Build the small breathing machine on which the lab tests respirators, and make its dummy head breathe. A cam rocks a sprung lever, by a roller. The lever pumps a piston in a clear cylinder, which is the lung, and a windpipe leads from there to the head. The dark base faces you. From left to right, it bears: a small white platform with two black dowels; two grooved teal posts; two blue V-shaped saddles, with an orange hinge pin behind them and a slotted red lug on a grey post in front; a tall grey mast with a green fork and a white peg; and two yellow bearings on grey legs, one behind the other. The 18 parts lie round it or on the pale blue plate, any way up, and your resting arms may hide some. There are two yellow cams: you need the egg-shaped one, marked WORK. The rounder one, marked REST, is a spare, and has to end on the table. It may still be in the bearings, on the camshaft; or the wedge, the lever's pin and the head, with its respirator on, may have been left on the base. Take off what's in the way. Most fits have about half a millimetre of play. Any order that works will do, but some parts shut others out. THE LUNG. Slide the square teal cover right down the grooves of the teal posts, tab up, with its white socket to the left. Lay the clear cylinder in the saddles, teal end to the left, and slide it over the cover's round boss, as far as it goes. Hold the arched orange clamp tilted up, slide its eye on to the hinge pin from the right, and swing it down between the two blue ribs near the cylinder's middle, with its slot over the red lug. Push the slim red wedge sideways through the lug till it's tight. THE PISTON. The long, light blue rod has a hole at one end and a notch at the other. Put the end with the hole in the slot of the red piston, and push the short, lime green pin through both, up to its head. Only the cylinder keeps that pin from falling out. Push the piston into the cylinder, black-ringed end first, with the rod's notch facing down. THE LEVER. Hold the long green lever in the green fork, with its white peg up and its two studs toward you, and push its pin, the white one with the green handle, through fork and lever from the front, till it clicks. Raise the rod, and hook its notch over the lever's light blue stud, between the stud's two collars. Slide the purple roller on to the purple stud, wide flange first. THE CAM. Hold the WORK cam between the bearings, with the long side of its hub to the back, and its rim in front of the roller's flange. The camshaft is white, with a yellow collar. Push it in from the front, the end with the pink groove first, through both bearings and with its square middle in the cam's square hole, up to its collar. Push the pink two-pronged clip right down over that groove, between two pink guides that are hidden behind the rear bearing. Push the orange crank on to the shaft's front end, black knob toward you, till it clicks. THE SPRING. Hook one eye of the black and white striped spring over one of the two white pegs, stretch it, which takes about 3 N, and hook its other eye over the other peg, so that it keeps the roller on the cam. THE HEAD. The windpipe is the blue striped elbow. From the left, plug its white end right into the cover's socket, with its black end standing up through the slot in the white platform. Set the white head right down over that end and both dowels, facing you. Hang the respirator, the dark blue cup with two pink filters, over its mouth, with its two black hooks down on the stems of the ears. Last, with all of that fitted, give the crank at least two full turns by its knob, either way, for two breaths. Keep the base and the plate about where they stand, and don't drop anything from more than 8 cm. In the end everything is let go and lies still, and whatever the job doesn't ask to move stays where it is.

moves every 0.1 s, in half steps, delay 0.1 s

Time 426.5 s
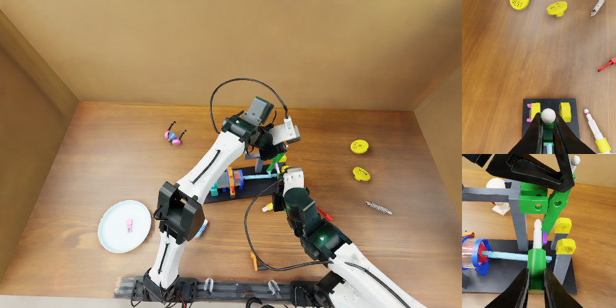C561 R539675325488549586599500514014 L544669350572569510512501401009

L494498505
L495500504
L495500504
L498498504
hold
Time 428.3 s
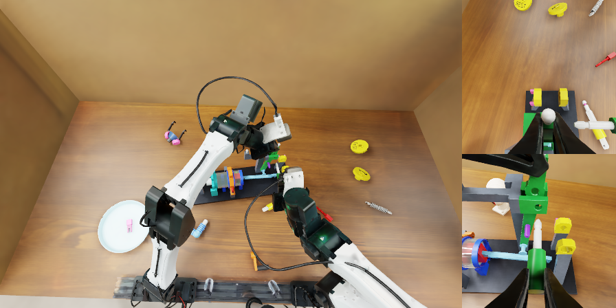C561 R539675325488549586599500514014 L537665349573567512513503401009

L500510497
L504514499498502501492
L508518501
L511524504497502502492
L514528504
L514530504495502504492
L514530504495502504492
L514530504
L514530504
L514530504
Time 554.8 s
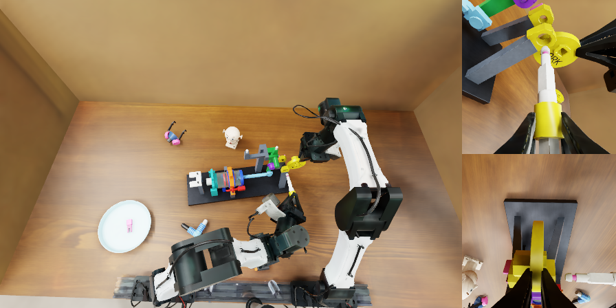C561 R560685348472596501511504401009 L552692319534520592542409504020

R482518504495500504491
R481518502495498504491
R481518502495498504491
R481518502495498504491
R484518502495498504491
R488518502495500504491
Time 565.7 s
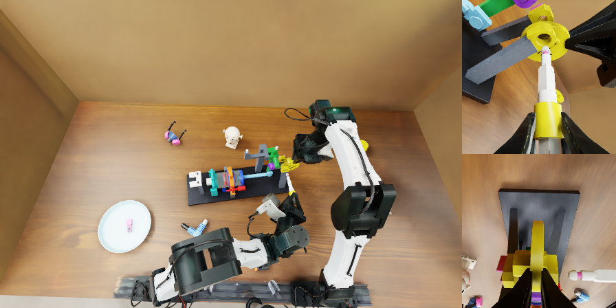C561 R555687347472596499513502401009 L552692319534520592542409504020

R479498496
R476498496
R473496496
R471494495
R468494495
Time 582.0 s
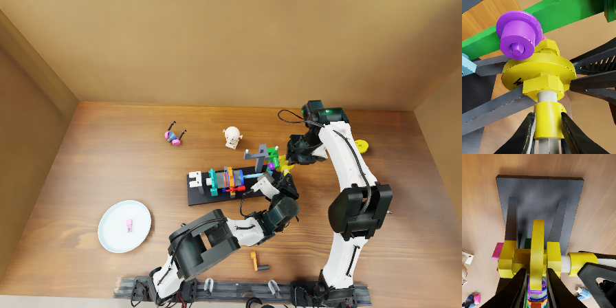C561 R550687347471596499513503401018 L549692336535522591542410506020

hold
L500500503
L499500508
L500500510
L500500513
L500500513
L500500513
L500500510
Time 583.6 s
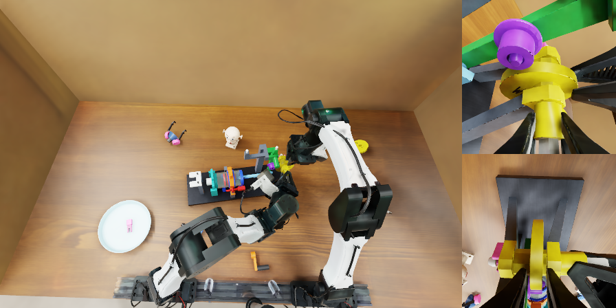C561 R550687347471596499513503401018 L549692339534522592543410505020

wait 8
L502500503499502498521
L502500503499502498521
L498500501499500498514
L495502497
L495502497
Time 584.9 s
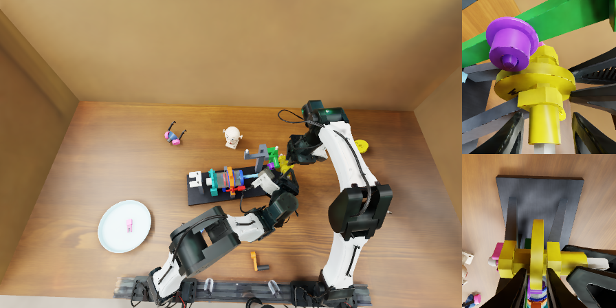C561 R550687347471596499513503401018 L550692340536522591542409505040

L495502497
R513482507 L495500497
R526464513500502500500 L496500495
R523462520505496503500 L496500495
R521482519505490506500 L496500498
R515498509507478512500 L494500499
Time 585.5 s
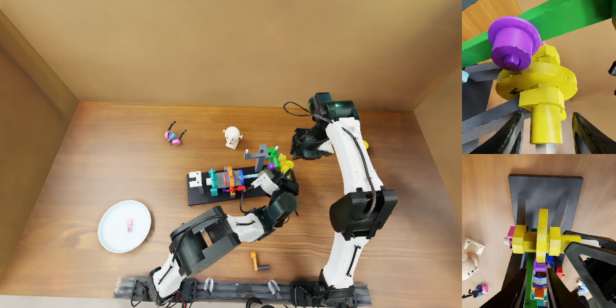C561 R553677348471596504514508401018 L549692340536522591542409506040

R508500504514470514500 L494500499
R505506503516464518500 L483496472
R503506500519460521500 L474492444
R498502501515468516500 L479486448
R498504501516468518500 L486460453
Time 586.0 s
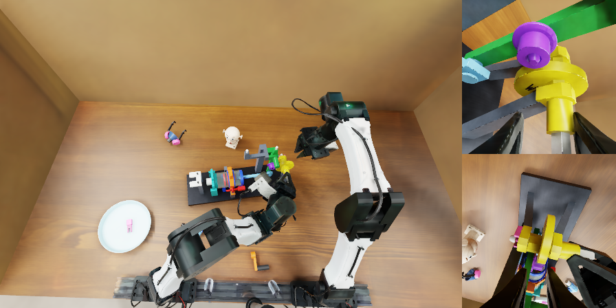C561 R556677349463593506530518406018 L546693334534523591543410507040

R497506502519466518500 L483446460504502499500
R501506502522464518500 L479420463506502498500
R501506502521466517500 L481400469510502497500
R498506501520468515500 L483404475510500497500
R497506500520470515500 L476412483508500501500
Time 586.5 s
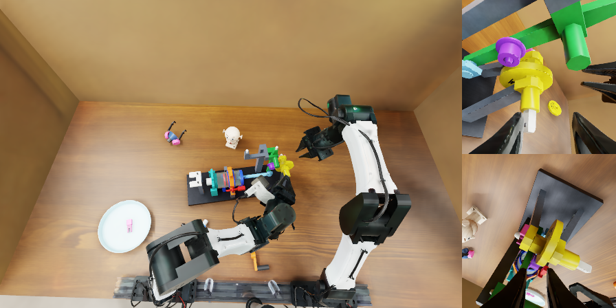C561 R557677350456589510544531415018 L543682329534521591543410505040

R497506500520472515500 L468416489508498504500
R500506500520474515500 L464408493510498503500
R497504500516480513500 L470422498508498501500
R499506498516480513500 L466424502510498503500
R499506498517478512500 L461422505508498507500
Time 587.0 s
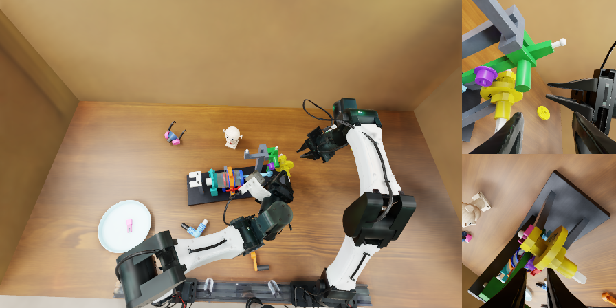C561 R558678350450585514554543428018 L537668327533520592545411503040

R500506500520476512500 L451408509509498505500
R499504498516480510500 L462412510508498501500
R499506498517480512500 L457416514508500504500
R499506498520480512500 L448424515506500511500
R502508499523478513500 L435422518507500515500
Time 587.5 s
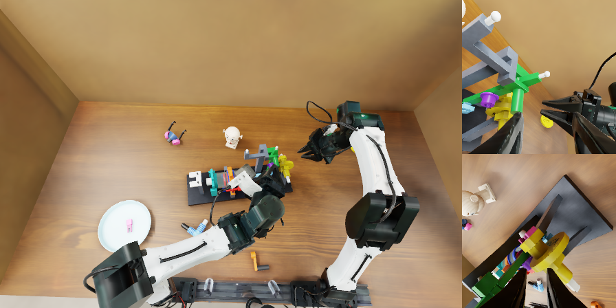C561 R559679351445582517560553439018 L525659328527523594553415505040

R498506497516482510500 L460426511508502507500
R498506497517480512500 L457440514506504511500
R499506498520480512500 L446456515499504518500
R500508497523478513500 L434458519497502522500
R502508496527476512500 L431454519497504522500
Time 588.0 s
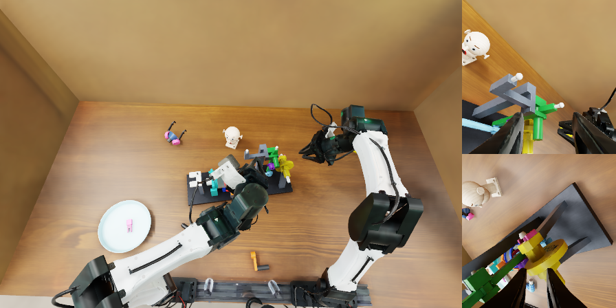C561 R561681351441578520564561453018 L511654331520529594564424510040

R502508496530476512500 L431460519496504524500
R501506494527478512500 L442468518496506521500
R499508493527476512500 L444474516493506521500
R499508493529476510500 L440482514490506523500
R499508493526478510500 L449480513492506519500
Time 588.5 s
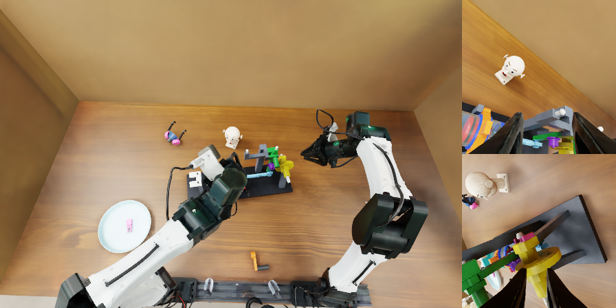C561 R562683351436572525567569472018 L495655335509542590577440520040

R499508493529478510500 L447482511491506517500
R501510494533476510500 L442488510488506520500
R499508493529480510500 L449488510488506517500
R495518491523480510500 L452490510487506516500
R490524490522480511500 L446498509482508516500
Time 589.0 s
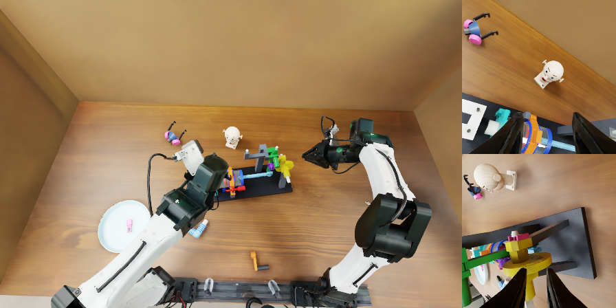C561 R564685350432567529568573491018 L481659336500555584585456529040

R487526490516482510500 L453500509484506515500
R493520491516484510500 L453506509480508513500
R497516492517486509500 L451514509476508514500
R498514494515490509500 L456514509479506512500
R497510492510492510500 L458516508476508511500
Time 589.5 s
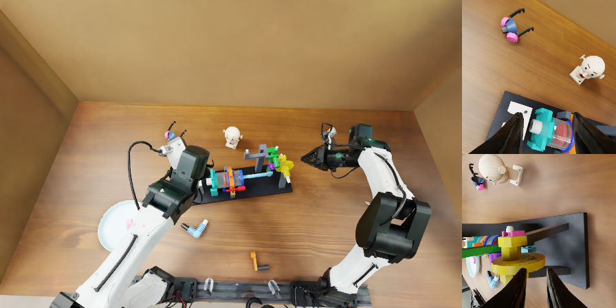C561 R563688349429564530568573504018 L468664336491568573588472538040

R495504494506494511500 L451520503472508510500
R493502495503496510500 L457514506477506506500
R495502497502498509500 L457514504475506504500
R495504497502498509500 L450516499471506502500
R496504495501498507500 L458512502477506503500
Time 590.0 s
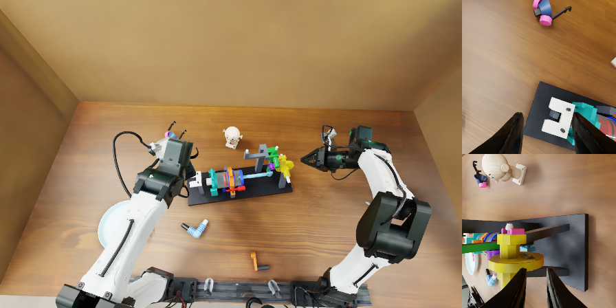C561 R563689349427562530566575508018 L454672333483583553589490545040

R498504497 L457512501476506499500
L452514494470506498500
R499504498 L460508498478506497500
R500506500 L460512498478508495500
R500506500 L453516492473506491500
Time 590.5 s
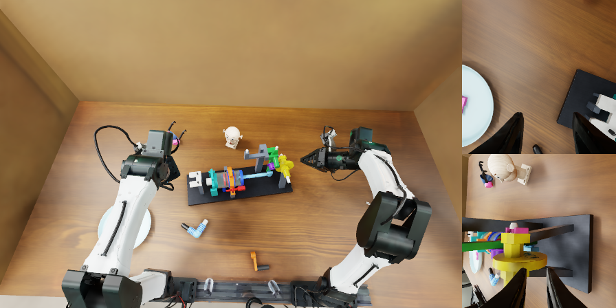C561 R563688349426559530564576509018 L443676330480591535588501548040

R500506500 L462510497478506492500
R500506500 L460514498477506490500
R500506500 L455516492472506487500
R500506500 L465510497480506488500
R502506499 L462516494479506486500
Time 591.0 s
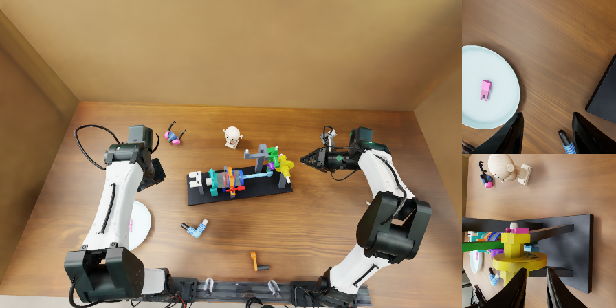C561 R563688349426559530564576509018 L430682325483598511587509549040

R500506500 L457518488474506483500
R500506500 L441528483467506478500
R500506500 L439536484466508476500
L442540485468512472500
L443542486470514472500
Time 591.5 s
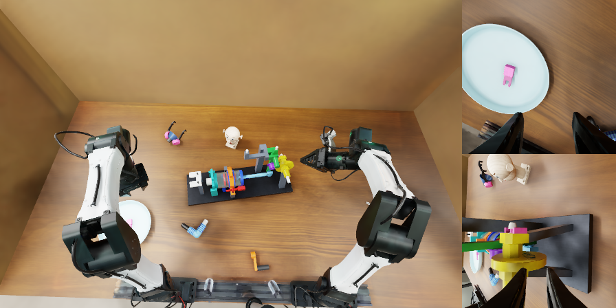C561 R563689349425560530564576509018 L420688319493599486587513548040

L463528499483512478500
L463530496484514480500
L460534491481516479500
L463534491484514482500
L466544489482518481500
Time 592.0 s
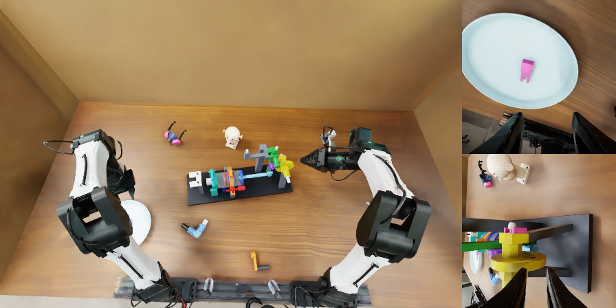C561 R563689349425560530564576509018 L410698314506593465591509540040

L468542489485522481500
L468540489486520483500
L476538486489522483500
L483532488493522485500
L487528490496520485500
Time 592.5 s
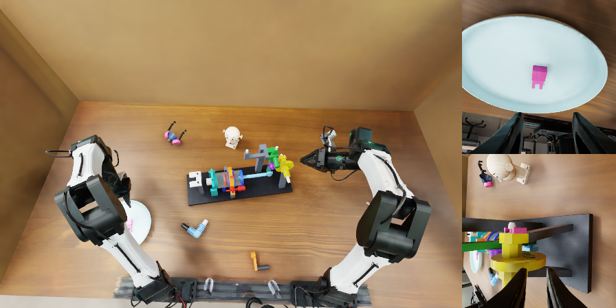C561 R563689349425560530564576509018 L406705311512588454596502529040

L491530492497514490500
L495530494497510492500
L499530493497506492500
L499530493497504492500
L499530493496504495500
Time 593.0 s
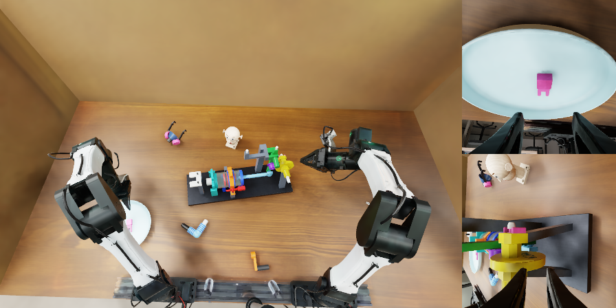C561 R563689349426560530564576508018 L405708310511588453597500523040

L500530490496504495500
L500524490496502495500
L501518492496502495500
L501516494
L501514494
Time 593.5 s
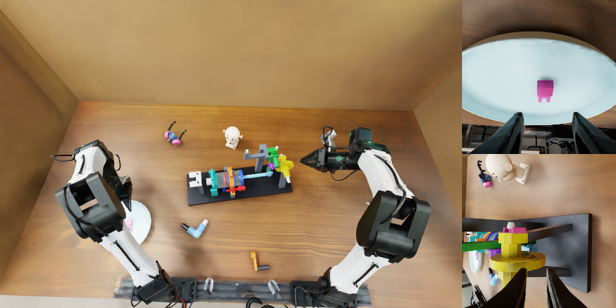C561 R563689349426560530564576508018 L405711310511587453598499522040

L501514494
L501514494
L501512494
L499506496
hold
hold
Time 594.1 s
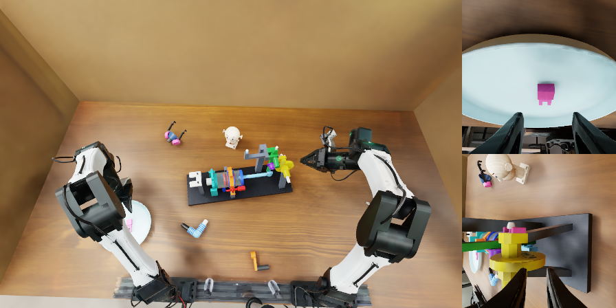C561 R563689349426560530564576508018 L405713309512587451598498522040

hold
hold
L502504496504500502500
L503506490509500505500
L504510486508500504500
L503504488508500504500
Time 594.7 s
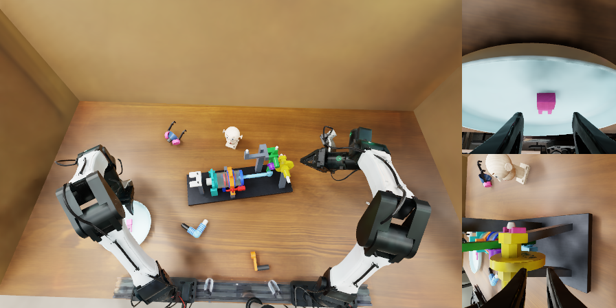C561 R563689349426560530564576508018 L406717307512587452598498521040

L499498493508500504500
L498498494507500505500
L498496497505500503500
L499494498
L497496500504500502500
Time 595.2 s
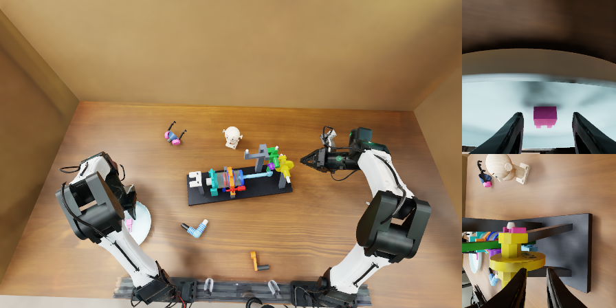C561 R563689349426560530564576508018 L406721305513587452598498522040

L499498498501500502500
L497500500
L499504498500500500500
L499502498500500500489
L500500500500500500489
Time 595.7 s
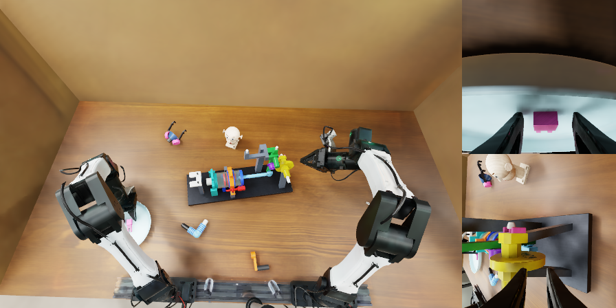C561 R563689349426560530564576508018 L406722304513587452598498522038

L500500500500500500494
hold
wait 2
L500500500500500500494
L500500500500500500494
hold
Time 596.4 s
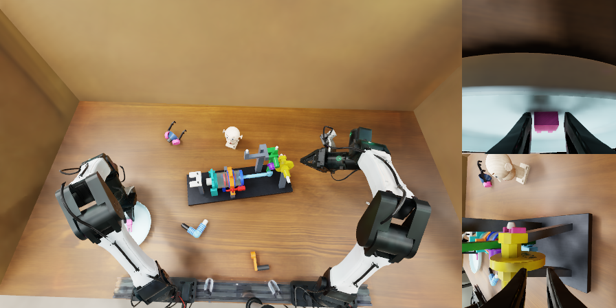C561 R563689349426560530564576508018 L406722304513587452598497522025

hold
hold
hold
L500500500500500500484
L500500500500500500484
L500500500500500500491
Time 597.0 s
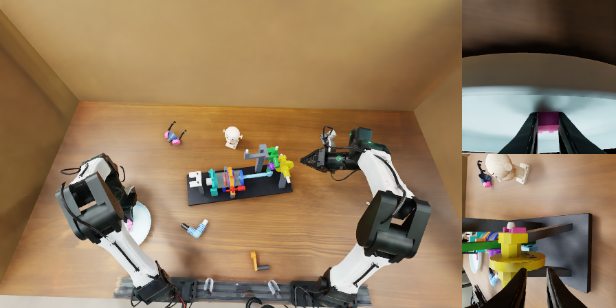C561 R563689349426560530564576508018 L406722304513587452598497522017

L500500500500500500492
L500500500500500500492
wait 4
L494462512507500505490
L486424524513500510490
L489400550516506520490
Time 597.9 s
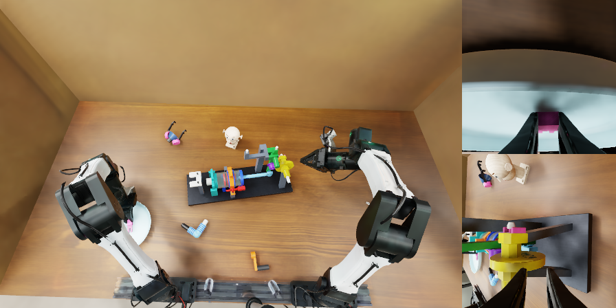C561 R563689349426560530564576508018 L407720303514585449598496522017

L486386582522514534490
L500408597520518538490
L516436600516518536490
L515456577512512531490
L518468575516508526490
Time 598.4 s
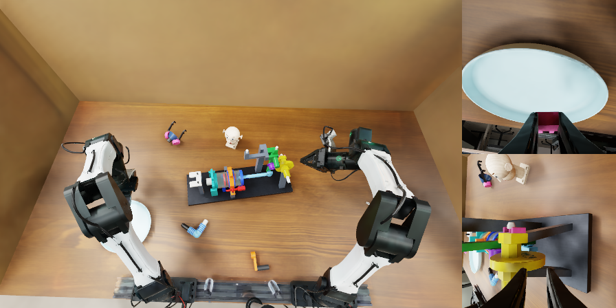C561 R563689349426560530564576508018 L408706318494591458599511510017

L524478575519506524490
L532480589523508523490
L524482573521506519490
L530482570522504515490
L536480574525504516490
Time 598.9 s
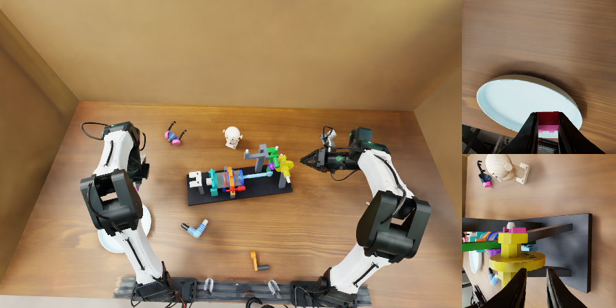C561 R563689349426560530564576508018 L413704329483593467598520506017

L545478589530506515490
L538478570524504511490
L539478566525502509490
L543476570527502509490
L556474583532506508490
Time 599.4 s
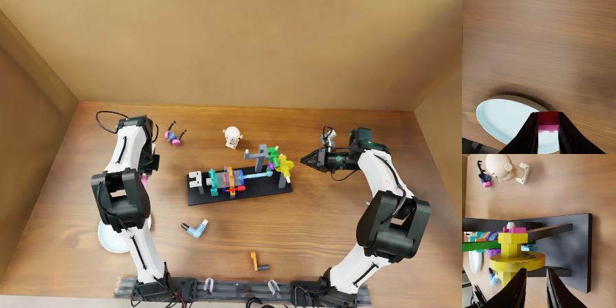C561 R563689349426560530564576508018 L421703342477595481597525504017

L547476565525504506490
L548474561524504504490
L551472567527502504490
L565468579531504504490
L552470559525504503490
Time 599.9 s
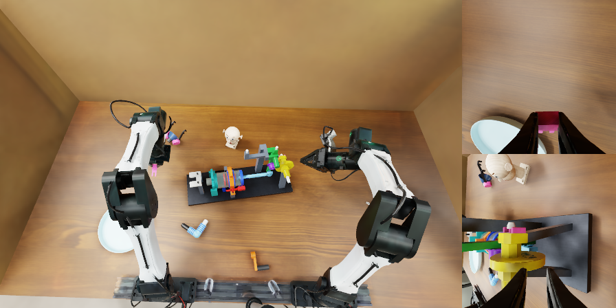C561 R563689349426560530564576508018 L431701354474597496597526503017

L552468556524504501490
L554464559527502502490
L568456573533504500490
L556464555526504500490
L555462551524502499490
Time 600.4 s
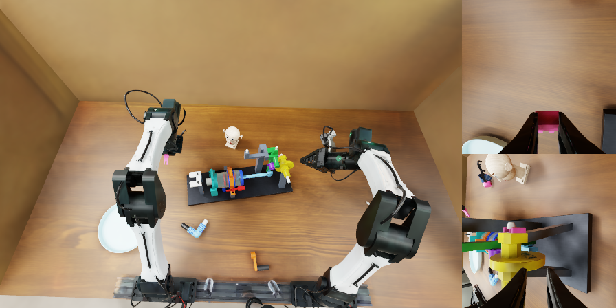C561 R563689349426560530564576508018 L440697363474596509597526502017

L559460552527502499490
L574452564532504498490
L560458547524504499490
L560456544524502499490
L564454546528502496490
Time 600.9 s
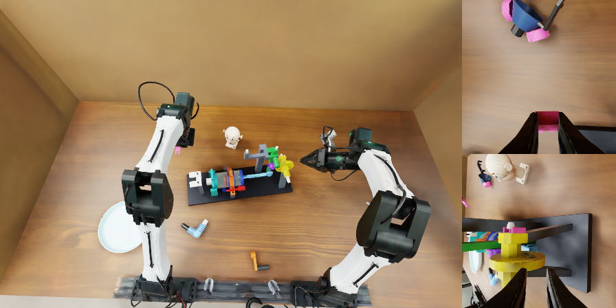C561 R563689349426560530564576508018 L450693370476595522597524501017

L579444555532504495490
L564454539525502496490
L563452537525502496490
L565448537526502494490
L580438543531502494490
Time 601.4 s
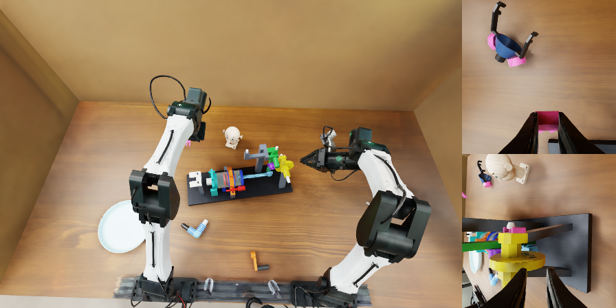C561 R563689349426560530564576508018 L462688378480591536598521501017

L565448530523502494490
L565448527523502494490
L568444528525500493490
L583434534531502491490
L567444523524502491490
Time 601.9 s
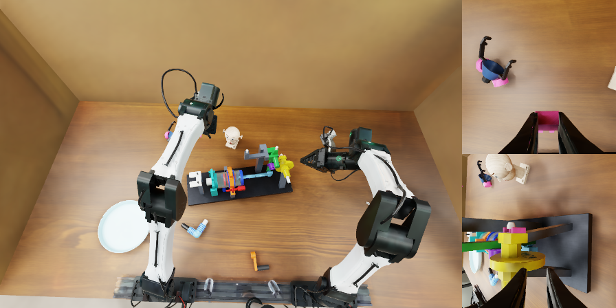C561 R563689349426560530564576508018 L474681383485586548598518500017

L580436521527502489490
L594426522531502488490
L620412520538504483490
L634404511539506482490
L628404501537504479490
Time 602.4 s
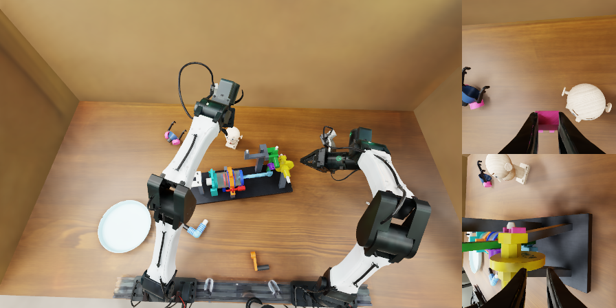C561 R563689349426560530564576508018 L493670387494577563599511496017

L622404496535500480490
L605414488531498481490
L594424484528496480490
L585430481525496480490
L581432477524496481490
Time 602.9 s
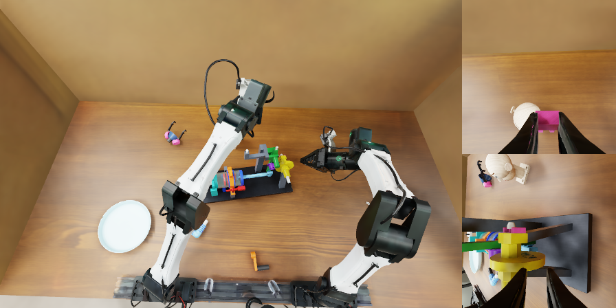C561 R563689349426560530564576508018 L512659385503566575600503494017

L582434471522496480490
L584436467522496480490
L584442461519494479490
L582448455519492479490
L580454452518490481490
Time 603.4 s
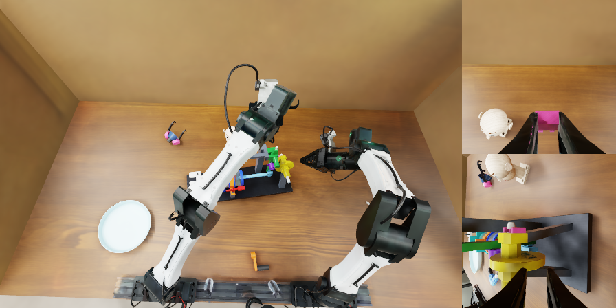C561 R563689349426560530564576508018 L528651379509557581600494494017

L571478448513488484490
L565498446510486490490
L561516444507484492490
L545518457503486495490
L535534454504484499490
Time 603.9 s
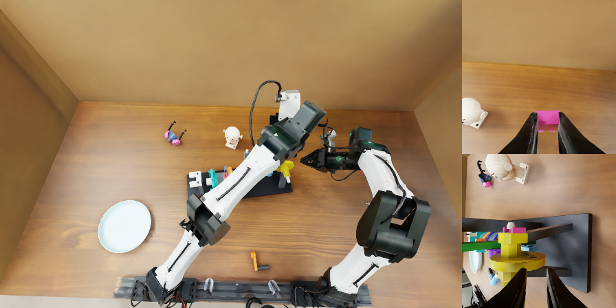C561 R563689349426560530564576508018 L543651370508552585599489497017

L527540448504482502490
L524534440504480502490
L512496432512480498490
L501486433515478496490
L490496449513480497490
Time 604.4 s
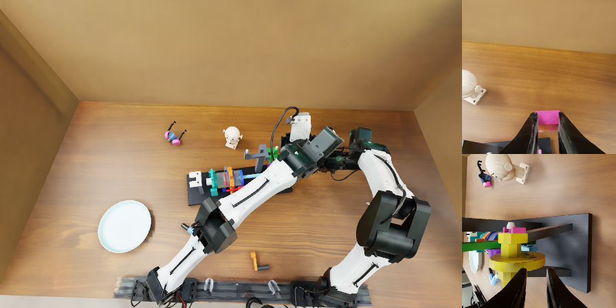C561 R563689349426560530564576508018 L549667359496554584600498506017

L489484463515484493490
L482470484515488490490
L476466496514490489490
L482470499511492491490
L486472498508494494490
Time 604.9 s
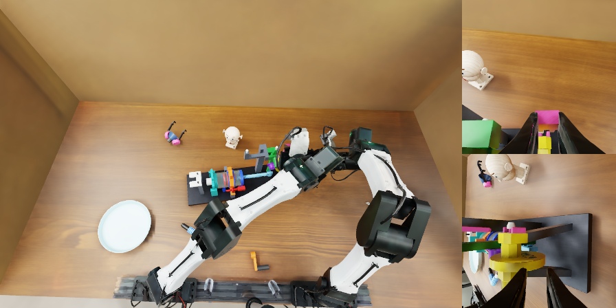C561 R563689349426560530564576508018 L547675356490552585599500511017

L490472497506496495490
L492474499506496495490
L493476501506496495490
L494478502508496497490
L492482503506494498490
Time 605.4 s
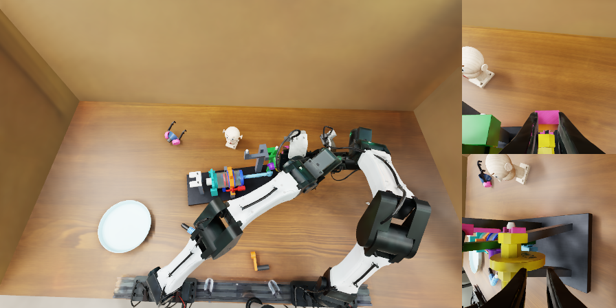C561 R563689349426560530564576508018 L547677356490552585599501511017

L492486503504494499490
L492490503504496499490
L495488504506496498490
L495488504506496498490
L494488502504496499490
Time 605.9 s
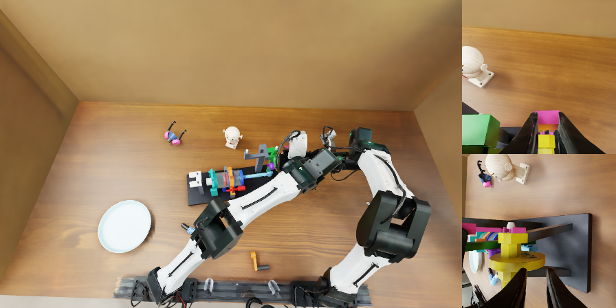C561 R563689349426560530564576508018 L547678356490552585599501511017

L494486502504496499490
L494486502504496499490
L492486503504496499490
L494486502
L496488501
L498490501
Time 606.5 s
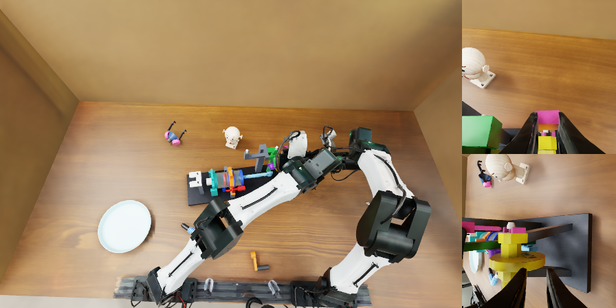C561 R563689349426560530564576508018 L547677356489551585599501513017

L498490501
L500490500
L500492500
L500492500
L500492500
L500492500
L500492500
L500492500
L500492500
L500492500
L500492500
L506474488503502495490
L510454474507506492490
L510458474508506494490
L507474479506506498490
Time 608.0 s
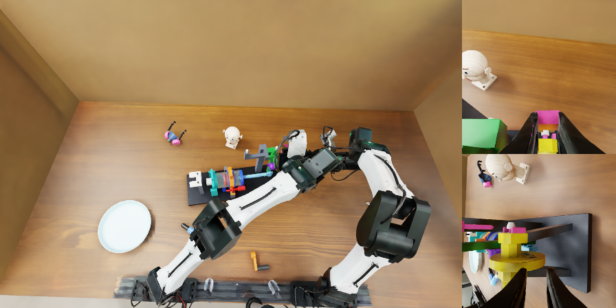C561 R563689349426560530564576508018 L546672356490549587599497513017

L509502480502506503490
L511524478499506508490
L512534483497504510490
L513532487499504508490
L511534491499504508490
